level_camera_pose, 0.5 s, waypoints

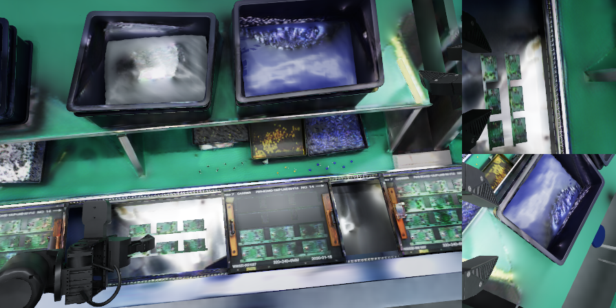R 376 472 343, -36 72 59, 78 -12 62, 68. L -254 817 62, 0 97 24, 100 0 0, 77. Camera 997, 0 94 34, 100 0 0
R594618336464572559578488562068 L436704266500597524600500500077

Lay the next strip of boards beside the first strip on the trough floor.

L436703266500597525600500500078
